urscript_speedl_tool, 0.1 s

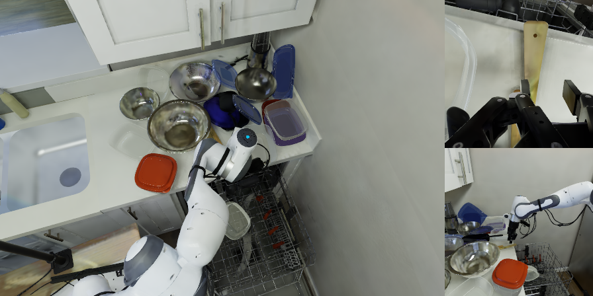R 33 1119 521, -16 97 21, -87 -4 -49, 41. Camera 1187, 1 89 46, 100 -1 0

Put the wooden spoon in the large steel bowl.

speedl(in_tool([-0.001, 0.000, 0.039, 0.00, 0.00, 0.00]), a=5)
rq_move(133)
